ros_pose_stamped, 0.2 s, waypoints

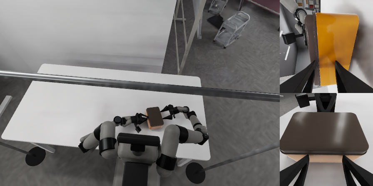R 374 -172 61, -28 89 -37, 96 30 0, 61. L 330 -41 67, 28 -93 -22, -6 21 -97, 36. Camera -191 -10 1275, 53 3 -85, 9 -100 2
right_pose: {position: {x: 0.3743, y: -0.1718, z: 0.0606}, orientation: {x: -0.491, y: -0.665, z: -0.333, w: 0.454}}
right_gripper: {position: 0.0614}
left_pose: {position: {x: 0.3299, y: -0.0407, z: 0.0668}, orientation: {x: -0.114, y: 0.774, z: -0.616, w: 0.093}}
left_gripper: {position: 0.0356}

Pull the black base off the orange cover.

right_pose: {position: {x: 0.3653, y: -0.1530, z: 0.0584}, orientation: {x: -0.473, y: -0.670, z: -0.331, w: 0.466}}
right_gripper: {position: 0.0627}
left_pose: {position: {x: 0.3265, y: -0.0479, z: 0.0739}, orientation: {x: -0.114, y: 0.771, z: -0.621, w: 0.086}}
left_gripper: {position: 0.0538}
